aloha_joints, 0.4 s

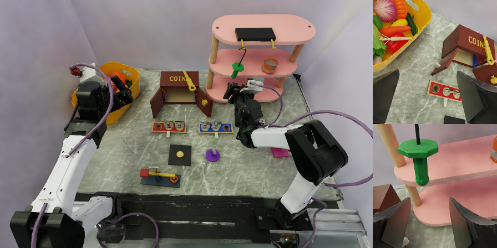R joints 27 102 45 67 29 4, 466 -151 216, 99 -3 16, 0 -99 -16, 57. L joints -1 59 52 -12 -4 -24, 356 299 264, 94 5 -33, 18 -91 37, 85. Camera -144 44 846, 55 1 -83, 2 -100 1
[-0.025, 1.038, 0.910, -0.217, -0.062, -0.416, 1.00, 0.465, 1.775, 0.788, 1.166, 0.499, 0.072, 0.66]

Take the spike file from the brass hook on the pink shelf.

[-0.025, 1.038, 0.910, -0.217, -0.062, -0.416, 1.00, 0.464, 1.765, 0.799, 1.230, 0.447, 0.042, 0.67]
